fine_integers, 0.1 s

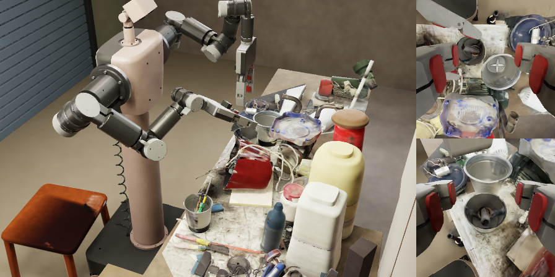R 410 222 173, 45 69 -57, 83 -55 0, 106. L 390 278 254, -1 6 -100, 6 100 6, 100. Camera 883 -1532 1310, -29 77 -56, 94 35 0
40957,22174,17321,-21611,-11590,-11222,10600,38974,27756,25367,-931,-31319,-917,10048

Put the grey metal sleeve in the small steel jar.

done
